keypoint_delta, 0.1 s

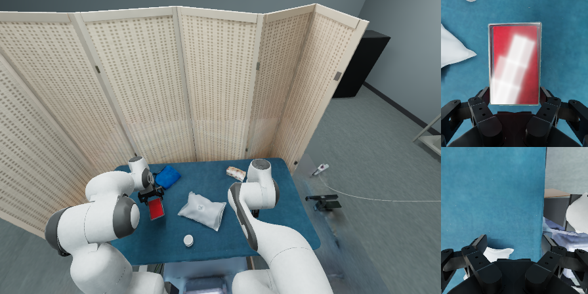R 164 846 409, 2 100 -4, 5 -4 -100, 85. L -393 1016 526, 11 97 -21, -92 1 -40, 73. Camera 1144, 1 71 70, 100 -1 0

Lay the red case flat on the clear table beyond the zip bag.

L548475491540499513461502493
